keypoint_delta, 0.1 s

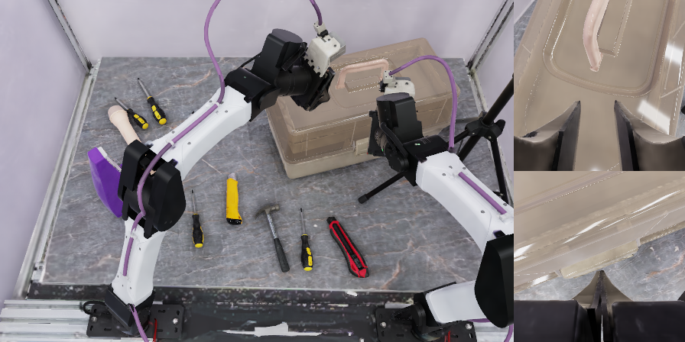R 250 800 538, 6 64 77, 100 -1 -8, 0. L 124 727 616, 75 47 46, 52 2 -86, 31. Camera 962, -2 87 50, 100 3 0

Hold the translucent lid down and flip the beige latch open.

R496513511501497503501497503 L499508500496506500501508493
